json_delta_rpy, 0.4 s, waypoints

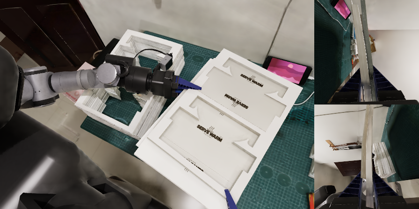R 156 -393 239, 81 59 0, -4 6 -100, 25. L 397 -213 226, 30 -95 -9, 5 -8 100, 27. Camera 105 -329 798, 31 33 -89, 47 -87 -16

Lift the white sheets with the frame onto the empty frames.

{"right": {"position": {"x": -0.4, "y": -0.7, "z": -2.8}, "rotation": {"roll": -0.2, "pitch": 0.5, "yaw": -0.2}, "grip": 0.00}, "left": {"position": {"x": 2.3, "y": -1.1, "z": 9.9}, "rotation": {"roll": -1.0, "pitch": -0.4, "yaw": 0.3}, "grip": 0.00}}
